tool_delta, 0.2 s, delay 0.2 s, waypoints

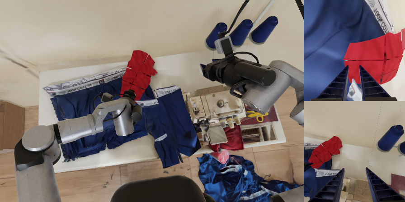R 205 657 327, -30 71 64, 92 4 39, 49. L -113 929 269, -7 86 50, 35 -45 82, 25. Camera 978, 0 96 26, 100 0 0

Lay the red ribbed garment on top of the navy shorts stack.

R500500500500500500501 L499497504500500500484
